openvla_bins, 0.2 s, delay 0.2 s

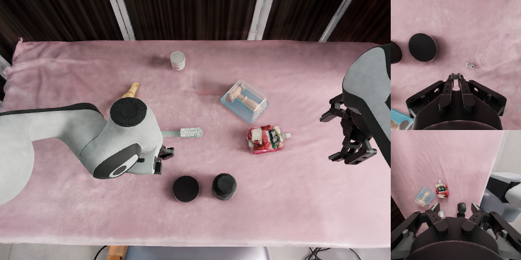R 302 18 628, -24 38 89, 4 92 -39, 85. L -121 85 843, 3 37 93, -100 -4 5, 11. Camera 862, -2 -39 -92

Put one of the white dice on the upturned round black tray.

128 128 128 128 128 128 255 145 141 123 128 129 127 0
